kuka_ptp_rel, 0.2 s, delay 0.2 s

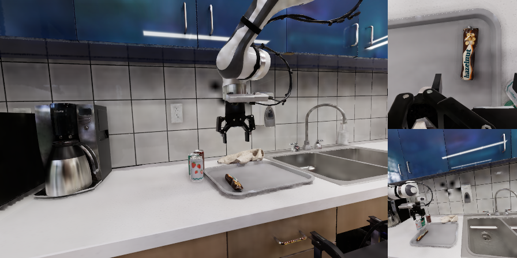R joints 3 0 12 -132 0 130 16, 489 130 177, -2 -1 -100, 7 100 -1, 87. Camera -58 426 282, 97 -23 -7, -23 -97 -4

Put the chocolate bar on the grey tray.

PTP_REL {A1 0.15, A2 0.76, A3 0.09, A4 0.63, A5 -0.17, A6 0.22, A7 0.19}
